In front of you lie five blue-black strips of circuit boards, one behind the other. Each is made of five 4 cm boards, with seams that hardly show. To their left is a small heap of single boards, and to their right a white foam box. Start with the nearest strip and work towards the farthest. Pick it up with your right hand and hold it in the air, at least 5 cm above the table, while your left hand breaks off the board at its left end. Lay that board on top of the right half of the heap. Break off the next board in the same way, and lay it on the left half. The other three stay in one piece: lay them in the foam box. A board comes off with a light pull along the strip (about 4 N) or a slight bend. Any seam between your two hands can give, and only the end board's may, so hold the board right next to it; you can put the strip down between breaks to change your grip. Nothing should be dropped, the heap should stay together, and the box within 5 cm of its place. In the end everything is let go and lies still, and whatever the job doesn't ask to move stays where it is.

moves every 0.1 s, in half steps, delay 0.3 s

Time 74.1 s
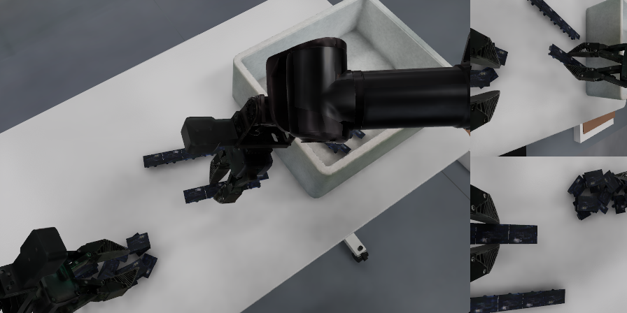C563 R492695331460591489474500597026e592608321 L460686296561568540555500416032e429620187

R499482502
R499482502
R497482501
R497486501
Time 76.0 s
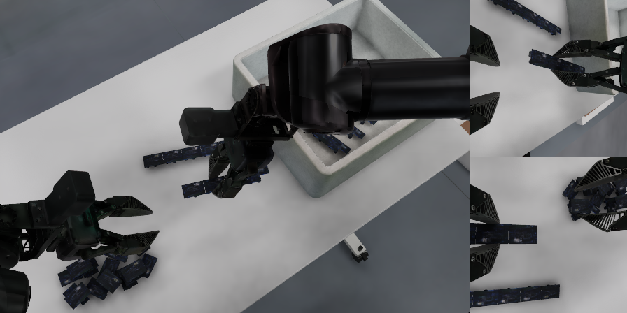C563 R492689331460591489474500597026e592606322 L468686314568568527537500407038e436623214

L528510536499506502500
L545516532499506502500
L561514535500508500500
L551514524
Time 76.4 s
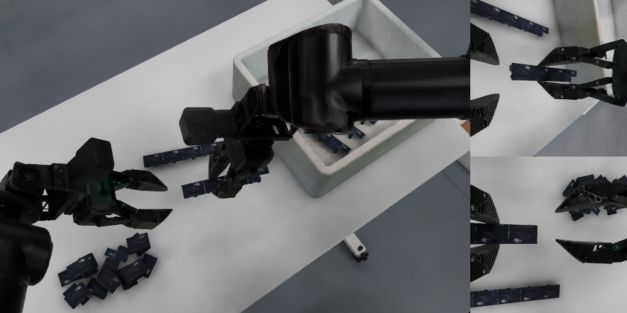C563 R492689331460591489474500597026e592606322 L473688324570568521528500404041e443622229

L541512515
L526508506499500502460
L514506502500502500460
L504504500500500500467
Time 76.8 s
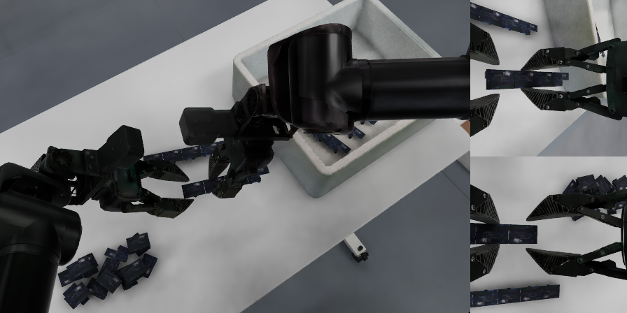C563 R492689331460591489474500597026e592606322 L484690329571568518525500403037e448622235

L502504501497500501474
L500502500499500502474
L500504500500500500474
L489502495
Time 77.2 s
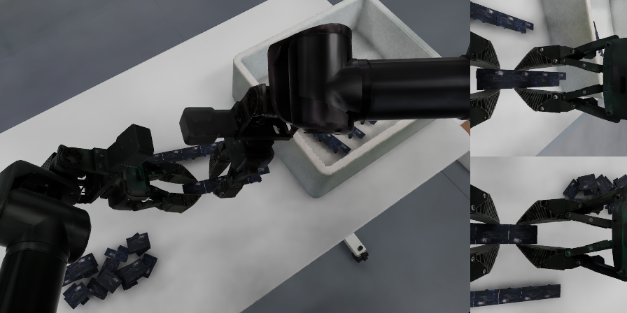C563 R492690331460591489475500597026e592606322 L485690330571568518525500403026e449622235

L475502492
R508476508500506500490 L452504480499494502490
R519454517500514500490 L430506470499488502490
R513458521502512501490 L449502476500490500490
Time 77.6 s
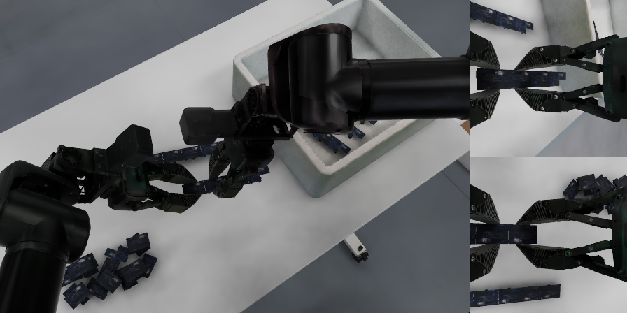C563 R491689331459591489474500597026e593606322 L484690329572567518524500403026e448622234

R517456522502512501490 L464498476500488500490
R523446523500518500490 L466496468500482500490e459504433
R527434533502522501490 L455500457500478500490
R517456522502514501490 L475502468500488500490
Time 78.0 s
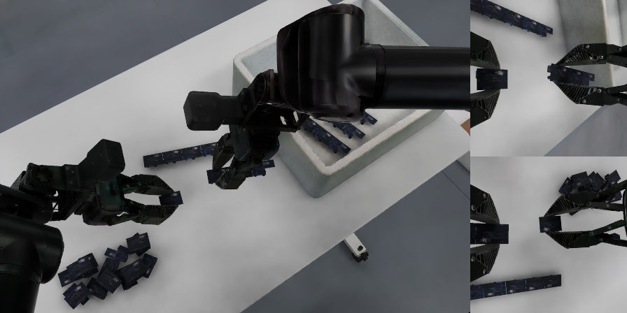C563 R494682333459591492482501598026e595604322 L474691324569568523532500405026e442623226

R529472529502514501490 L479500472501486498490
R545478536500518500490 L469496470501480498490
R556474552501524498490 L455500457500478500490
R537482535501516498490 L477498473500486500490
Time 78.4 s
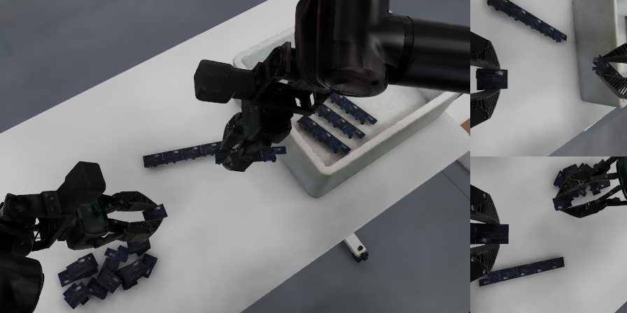C563 R498672338457590497494500600026e599602322 L467691318566568532544500410026e436624214

R537494535500514500490e529478499 L477498473500486500490
R551504543500516500490e538476497 L470496468501482498490
R567506563502520496490 L455502457500478500490
R544506540501514498490 L475500472500486500490
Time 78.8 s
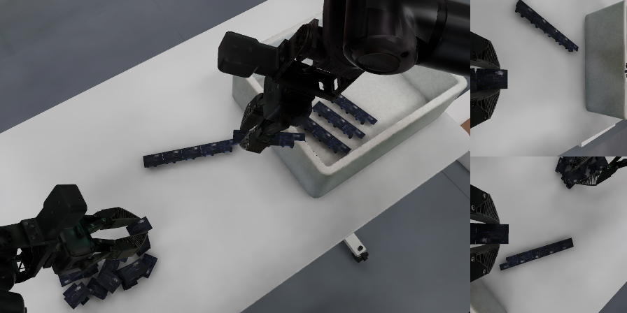C563 R506668344457590501505501600026e605600322 L461691312561568540555500417026e432624202

R541506537501514498490 L477498473500486500490
R551506543498518499490 L468496469500480500490
R563506557499520497490 L457502458500478500490
R546506541501514498490 L475500472500486500490
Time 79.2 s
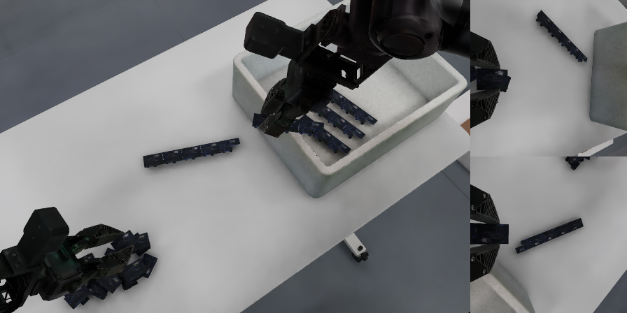C563 R515668354458590507516500599026e611597320 L455692305555568548565500424026e430623192

R543504538501514498490 L473500471500486500490
R551506543500518500490 L468496469501482498490
R564506555501520498490e528482490 L457502458500478500490
R547506537499514497490e519484495 L473500471500484500490
